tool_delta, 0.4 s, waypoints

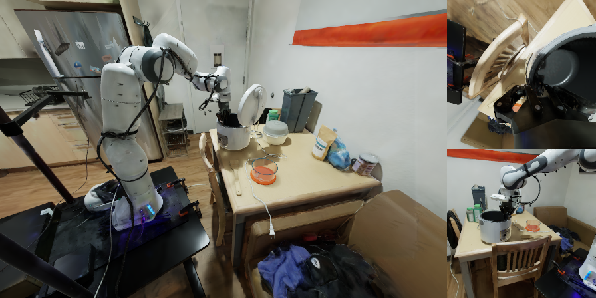R 1 450 978, -1 100 -1, 62 2 78, 22. Camera 675, 0 56 83, 100 0 0

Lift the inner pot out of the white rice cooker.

R501508506498500500499
